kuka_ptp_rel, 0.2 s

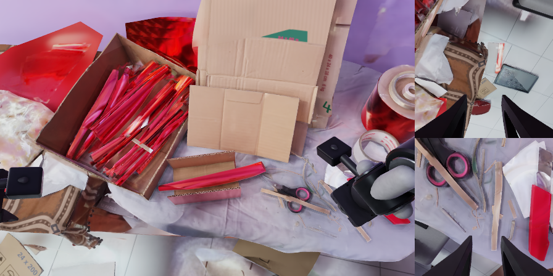R joints -31 43 -42 -103 58 81 9, 404 -199 82, 3 2 -100, 57 -82 0, 29. L joints -54 94 -66 -116 6 25 -59, 336 396 202, 0 0 -100, -97 -24 0, 35. Camera 260 3 664, 42 13 -90, 8 -99 -10

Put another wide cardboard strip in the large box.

R: PTP_REL {A1 -1.38, A2 0.12, A3 -2.66, A4 3.22, A5 -2.03, A6 -2.62, A7 -3.07}
R: GRIP(30.8)
L: GRIP(36.5)
